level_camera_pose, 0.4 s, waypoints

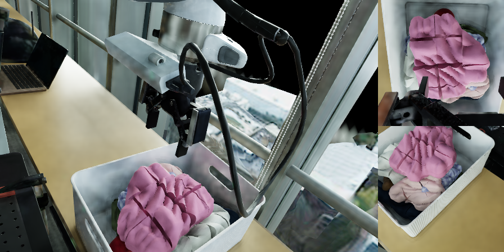R 10 247 371, -2 100 3, -67 -3 74, 88. Camera 554, 11 48 87, 97 -22 0
R503562343498600503433497574088

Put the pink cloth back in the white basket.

R503562342499600500434500575088
